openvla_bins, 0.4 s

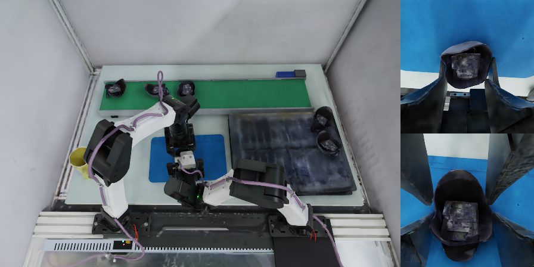R -57 112 997, -13 -71 69, 99 -14 5, 75. L -65 75 965, 4 49 87, 99 -15 4, 52. Camera 950, -2 -50 -86

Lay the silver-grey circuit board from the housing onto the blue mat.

127 128 128 129 128 128 186 134 137 134 129 125 147 154
